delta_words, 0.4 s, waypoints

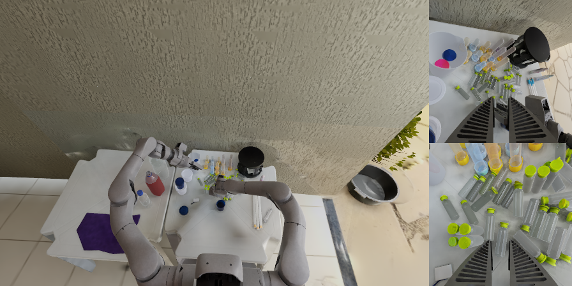R -17 1293 633, -12 94 32, 97 18 -14, 31. L -115 1070 699, 59 79 16, 80 -53 -29, 26. Camera 1317, -1 76 65, 100 2 0

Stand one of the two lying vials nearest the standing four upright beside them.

R left 1 down 3 near 5 tipnear 1 open 2 L right 2 down 2 near 7 tipnear 1 cw 1 tipright 2 open 1
